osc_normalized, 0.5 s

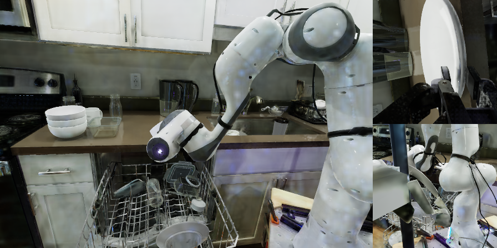R 582 -138 36, 28 -90 -33, -8 32 -94, 22. Camera 224 551 390, 40 -86 -33, -90 -44 6

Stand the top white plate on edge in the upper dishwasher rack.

[0.001, -0.001, -0.002, -0.001, 0.010, -0.005, 0.48]
